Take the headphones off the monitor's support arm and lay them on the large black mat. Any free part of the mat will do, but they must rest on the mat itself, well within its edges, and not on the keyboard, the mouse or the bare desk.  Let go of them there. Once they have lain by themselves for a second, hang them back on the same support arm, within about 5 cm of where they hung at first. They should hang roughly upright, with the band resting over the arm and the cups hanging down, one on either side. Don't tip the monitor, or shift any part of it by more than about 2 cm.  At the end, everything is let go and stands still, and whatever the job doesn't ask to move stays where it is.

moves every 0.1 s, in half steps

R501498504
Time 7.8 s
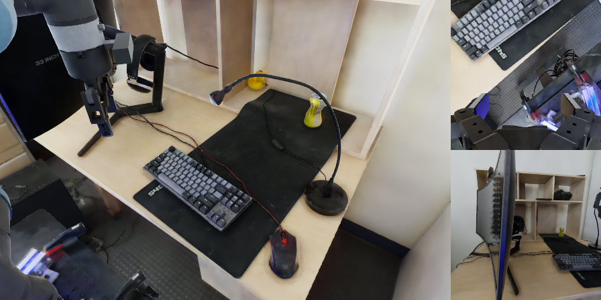C542 R438585362499600498522498403085

R502492521503500507500
R506482544504502513500
R507474569506504522500
R509468591507506528500
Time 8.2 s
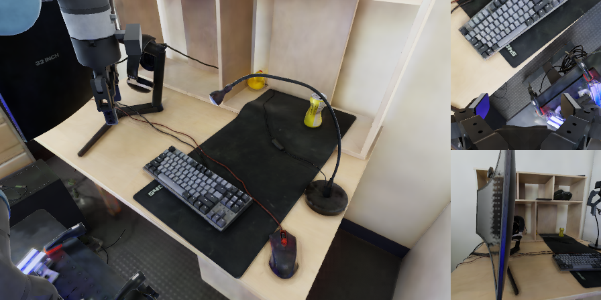C542 R440581371491600501521503402085

R512466610507508536500
R512464631507508540500
R513468645504510544500
R510474659503512547500
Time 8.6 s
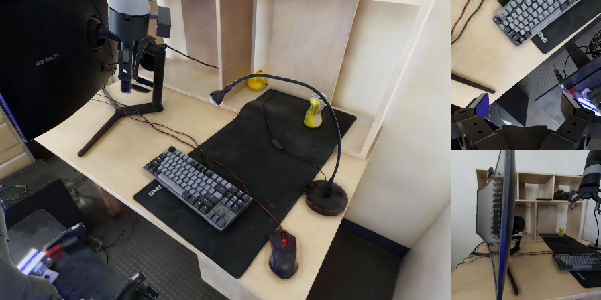C542 R442575394467594506513511402085

R509482669500516551500
R505492676498518551500
R503502678495518550500
R499514675493518549500
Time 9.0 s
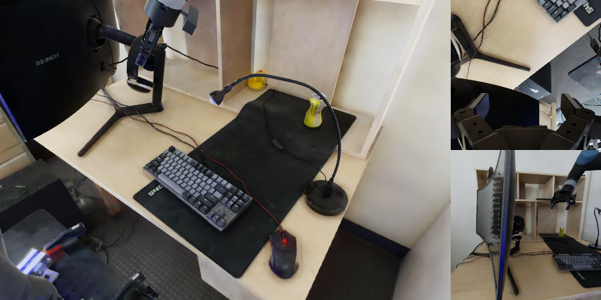C542 R444572421444582510501513401085

R494526670491518549500
R490536661489520547500
R486542648485518544500
R483546631487516538500
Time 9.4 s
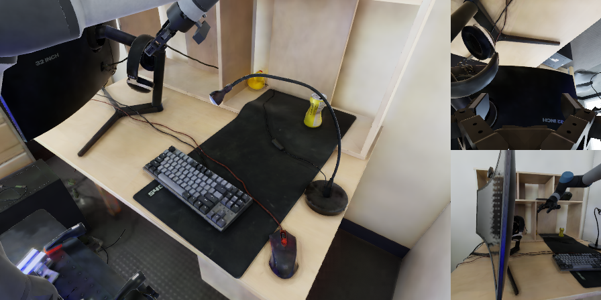C542 R443578454422562514485503401085

R483546613486514532500
R483542590489512526500
R485534566490510520500
R488526541493506513500
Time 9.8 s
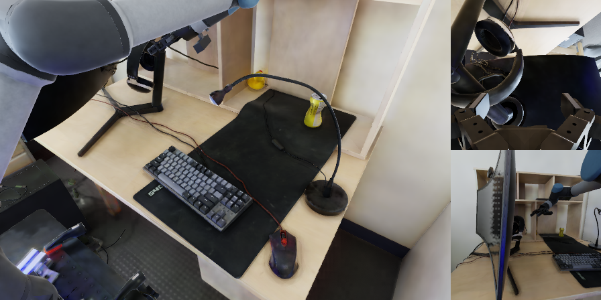C542 R440584468415551516479495402085

R492514519497502507500
R497508506
R498504502
R498506500
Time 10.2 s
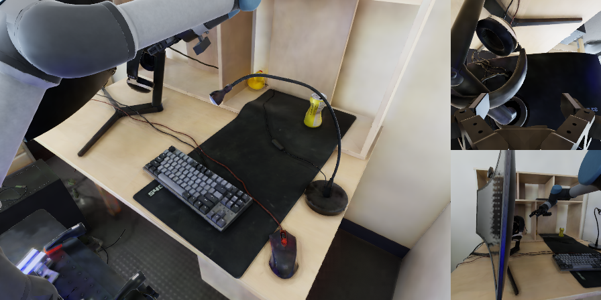C542 R440585470414549516478494403085

R498504500
R498504500
hold
hold
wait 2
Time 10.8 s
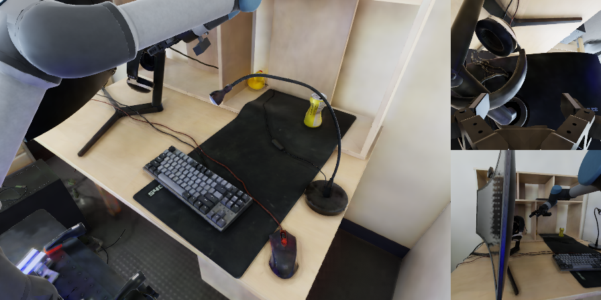C542 R440585470414548516478493403085

R491510502500500500482
R483518505500500500482
R477522506500500500483
R475518505
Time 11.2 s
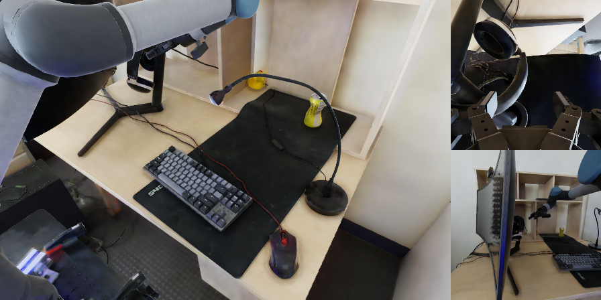C542 R437589471414548516478493403066

R475516505
R475516505
R477514506
R479510504
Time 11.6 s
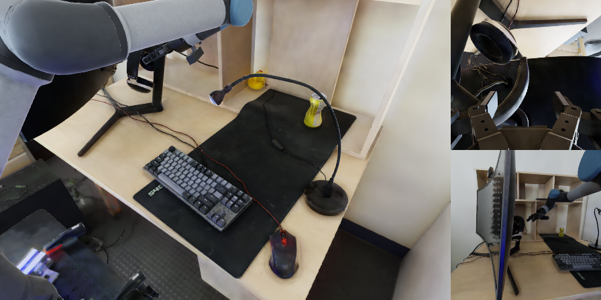C542 R433594473414548516478493403066

R479510504500500498484
R477510504500500498484
R475512505500500498485
R475512505
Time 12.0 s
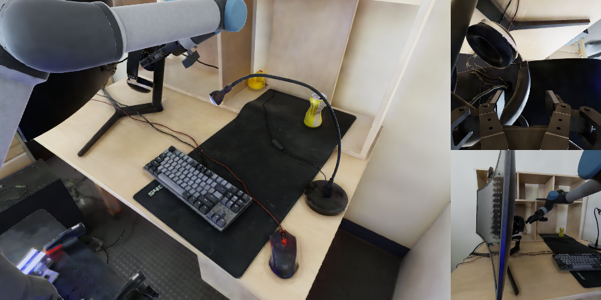C542 R429597473414548516478492403050

R475512505
R473512503
R475512503
R479508504
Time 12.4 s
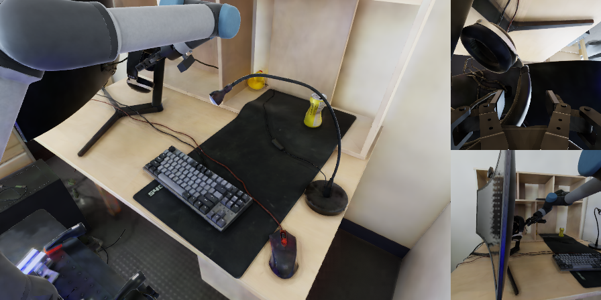C542 R425601474414549516478492403050

R481506504
R479502502
R479502502
R481500503
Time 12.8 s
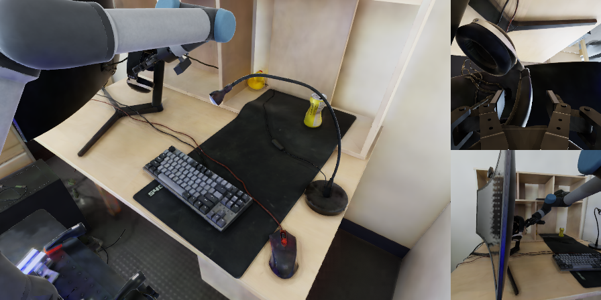C542 R421603475414549516478492403050

R483500503
R485500501
R487500502
R488498500
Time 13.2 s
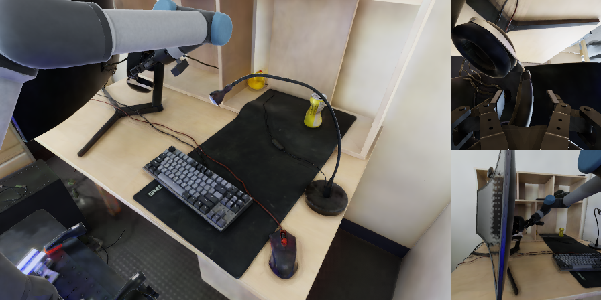C542 R419605476414549516478492403050

R488496500
R490496500
R491496502
R492496500
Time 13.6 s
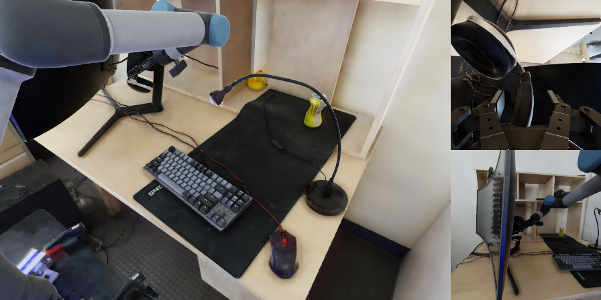C542 R417606476414549516478492403050

R492496500
R492496499
R494494501
R494494501
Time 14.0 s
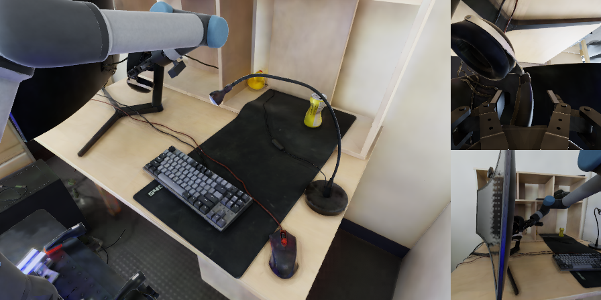C542 R416606476414549516478492403050

R494494501
R494496501
R496496499
R496494501
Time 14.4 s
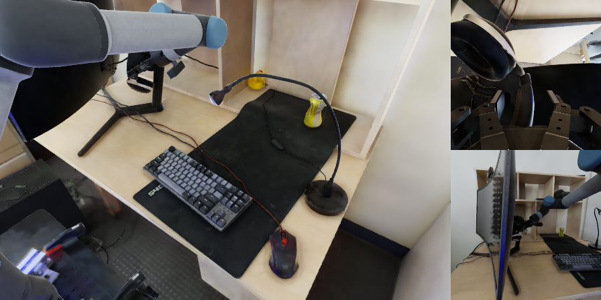C542 R415607476414549516478492403050

R496494499
R494494501
R494496499
R494494501
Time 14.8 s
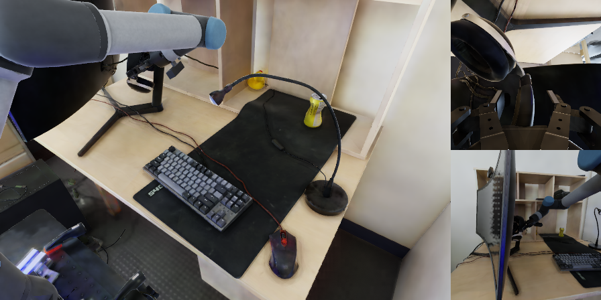C542 R414607476414549516478492403050

R496494499
R498492500
R498492500
R498492500
R500492500
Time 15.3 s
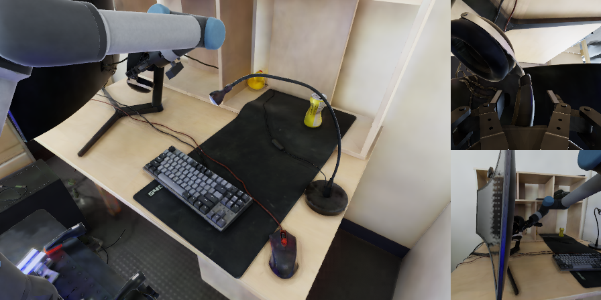C542 R414607477414549516478493403050

R500494500
hold
hold
hold
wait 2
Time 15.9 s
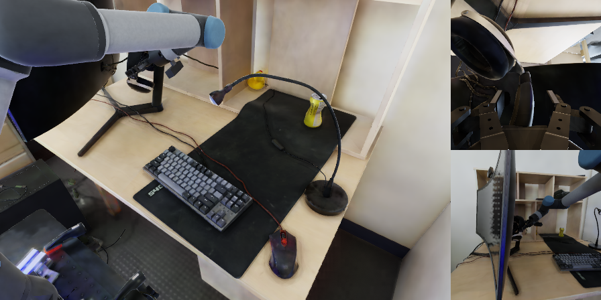C542 R414607477414549516478493403050

R500500500500500500460
R500500500500500500460
R500500500500500500460
R500500500500500500467
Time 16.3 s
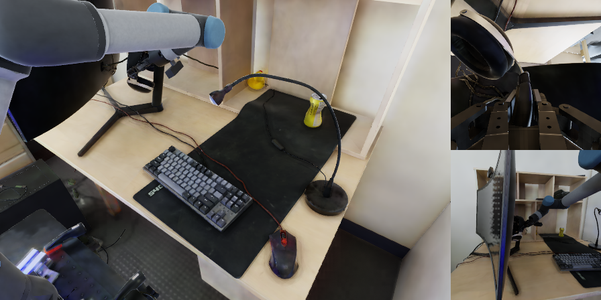C542 R414607476414549516478493403018

R500500500500500500482
R500500500500500500482
R500500500500500500482
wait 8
R502484498502490502490
R505468497503482505490
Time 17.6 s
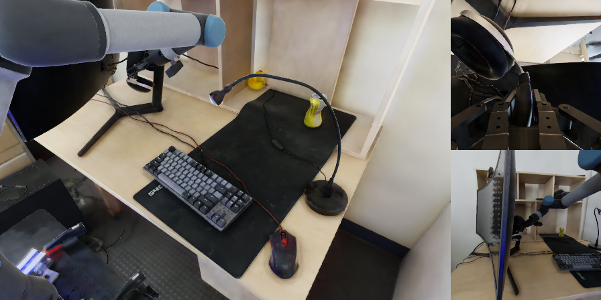C542 R414605476413548513481493402018

R509454498504480503490
R508454500500484498490
R514452501501486492490
R518452499500484490490
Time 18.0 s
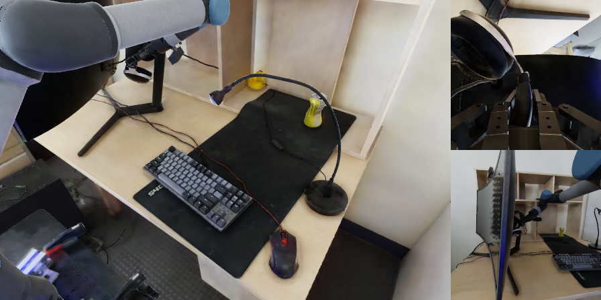C542 R416595476413550505491495401018

R523454496502484490490
R523454494500484492490
R520456492501488494490
R518456489499490494490
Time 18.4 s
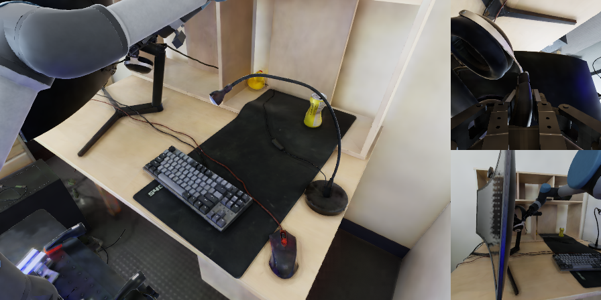C542 R420585475416554498500496400018

R511460486501494496490
R507462483
R502464478500502502490
R501460474
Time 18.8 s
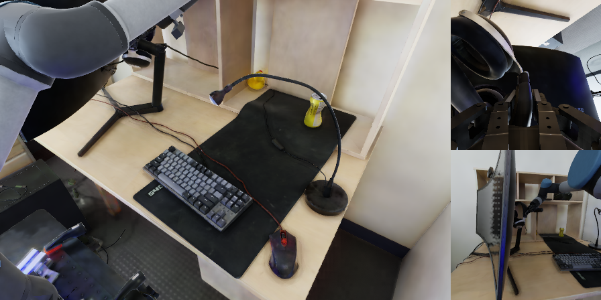C542 R420578471417555497501496400018

R499458471
R498456469500502502490
R498456469
R498458469
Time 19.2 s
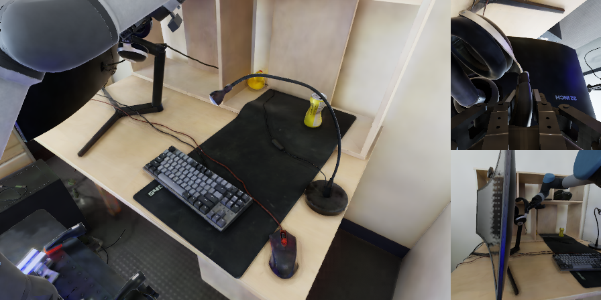C542 R419571466416554498500496400018

R496458467
R495458464
R496460456
R497464451
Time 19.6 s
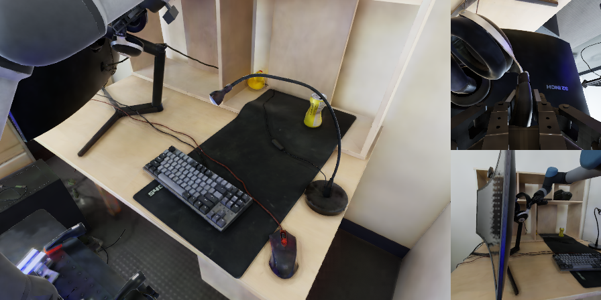C542 R418564461416554498500496400018

R510466445495504485490
R523464445490508469490
R533462445486512459490
R533462445486514459490
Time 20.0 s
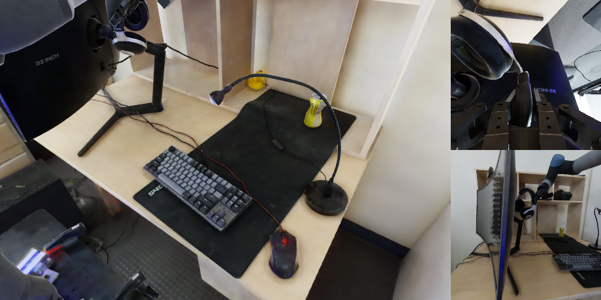C542 R421558452425566498495491400018

R533464445487514459490
R533464445488512457490
R535464446486512457490
R535464446486512457490
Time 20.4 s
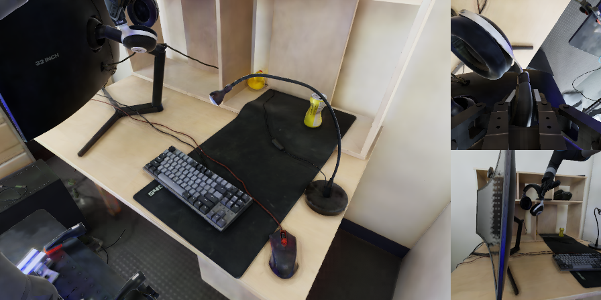C542 R428551441448585496483486402018

R532464447486512459490
R531464447487512459490
R519476465491508474490
R507490483496504487490
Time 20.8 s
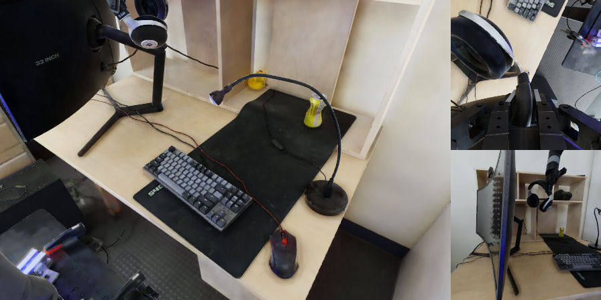C542 R432545433466594493474484405018

hold
hold
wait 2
R506506503
R521526506497500495490
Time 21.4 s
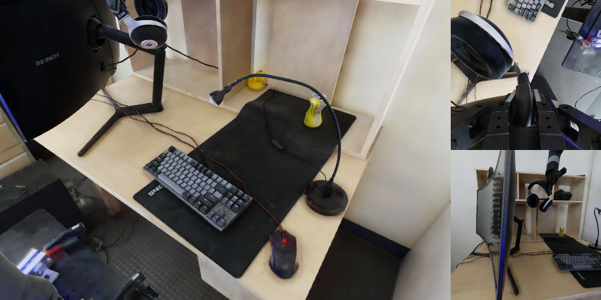C542 R433546433467594493474484405018

R545554511492502488490
R573586514488504479490
R592612518485506473490
R609634517484506468490
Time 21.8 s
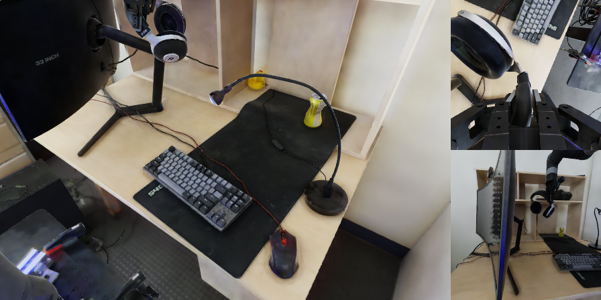C542 R445560435480597487469481407018

R622650513482508464490
R631662507482508458490
R635670499480510453490
R632672491479512451490
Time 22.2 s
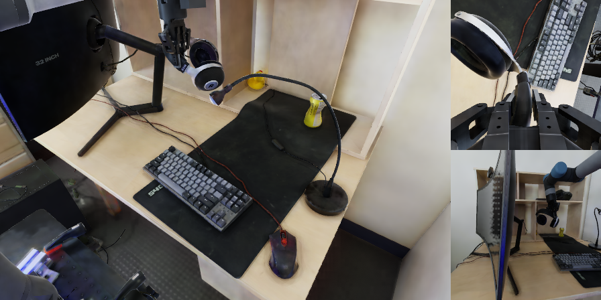C542 R468588437505597477459481411017

R628668480481514450490
R620660470481516448490
R608648457484514446490
R593634449484514446490
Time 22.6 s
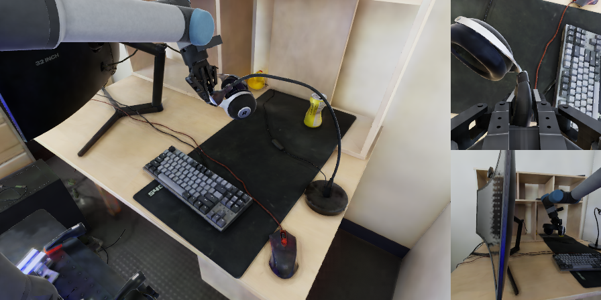C542 R487612433530589467447486416017

R578620442487514449490
R565602437489514451490
R549586436490514455490
R537570436492512458490
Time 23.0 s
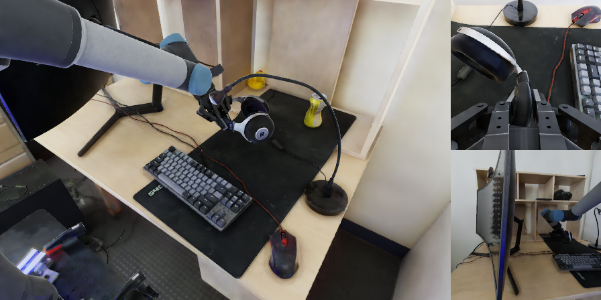C542 R499631421555571457438501422017

R525556442493510464490
R518542448493508470490
R512530459496506479490
R507520473498504487490
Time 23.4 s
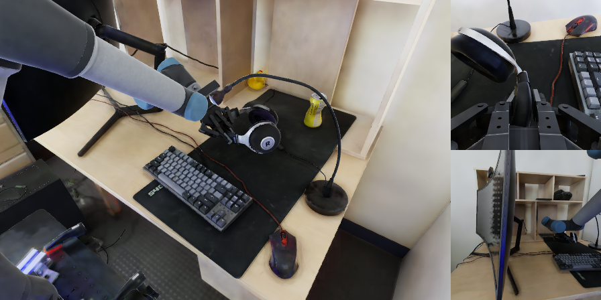C542 R502637413565560452435510424017

R503512484
R501508492
R501508494
R503506494
R503506494
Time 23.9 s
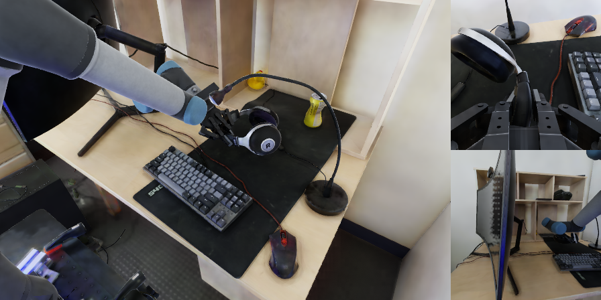C542 R502638412565559452435511425017

R503504496
R500504498
hold
hold
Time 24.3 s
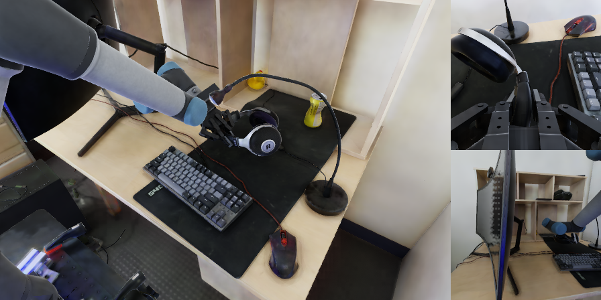C542 R502639412565559452435510425017

hold
R500508500
R500516500
R500522500
R500522500
R500522500
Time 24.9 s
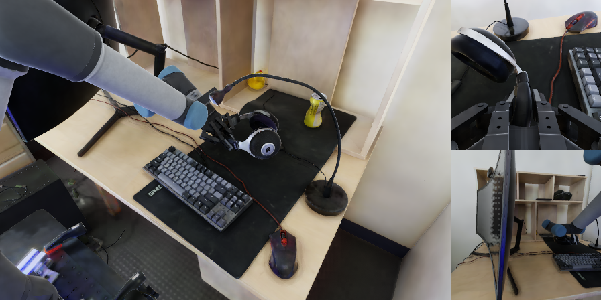C542 R503642412565559452435510425017

R500524500
R500522500
R500522500
R500520500
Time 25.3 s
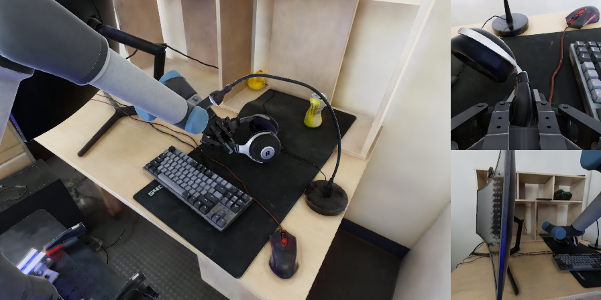C542 R503646412565559452435511425017

R500520498
R500520498
R498520498
R498518500
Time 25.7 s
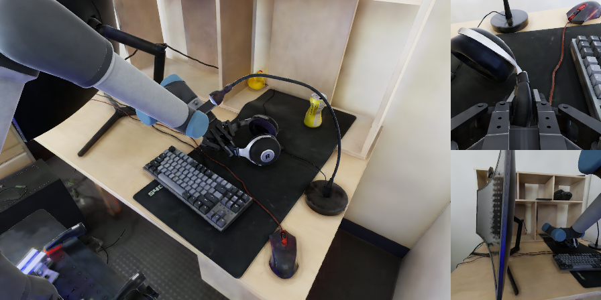C542 R503649412565559452435511425017

R498516500
R500514500
R500514500
R498510500
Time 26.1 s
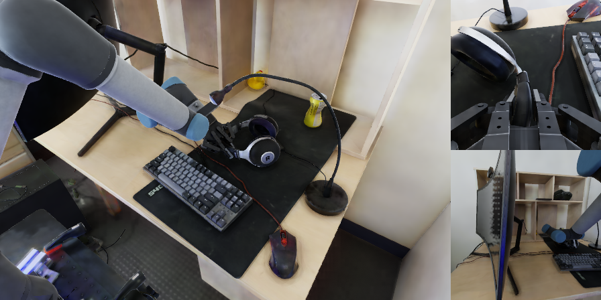C542 R503651412565558452435511425017

R498510500
R498510500
R498512502
R498510502
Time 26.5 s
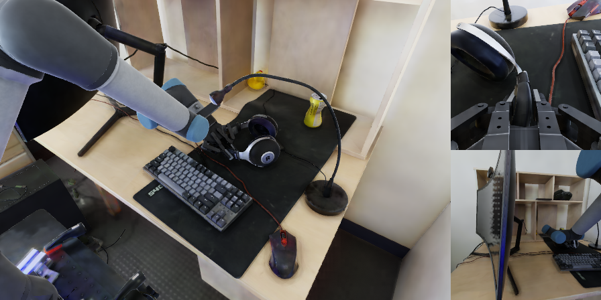C542 R503652411565558452435511425017

R498510502
R498508502
R498508502
R498508502
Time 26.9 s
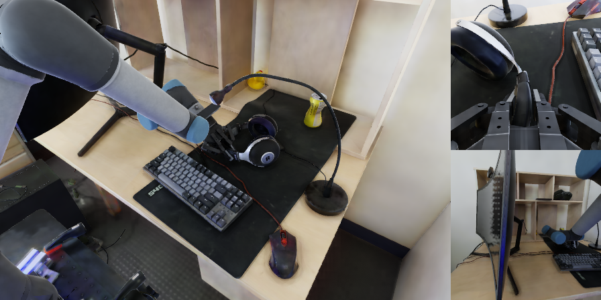C542 R503653411565558452435511425017

R498510502
R498508502
R498508502
R498508502
